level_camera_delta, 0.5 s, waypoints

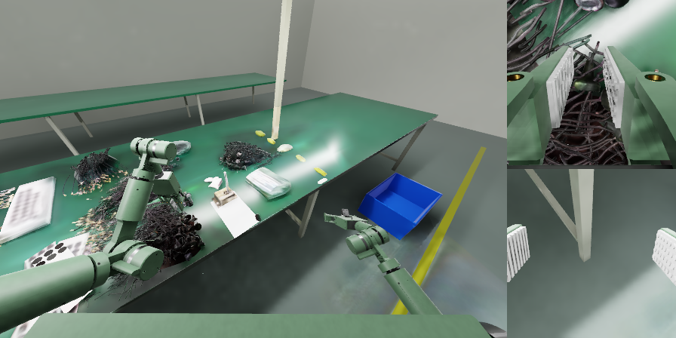R 431 754 551, 2 68 73, 100 1 -4, 85. L -346 597 484, 1 99 12, 100 0 -4, 23. Base. Camera 648, 0 62 79, 100 0 0

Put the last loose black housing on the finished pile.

R500500500 L500528500500500500499 B500500500
